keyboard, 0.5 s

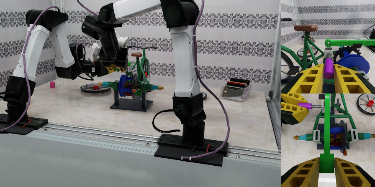R -81 225 1159, 16 77 62, 97 0 -26, 21. L -104 251 1306, 97 -1 -25, -25 2 -97, 12. Camera 398, 0 27 96, 100 -1 0

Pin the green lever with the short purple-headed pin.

R> f10 x21 L> a1 x4
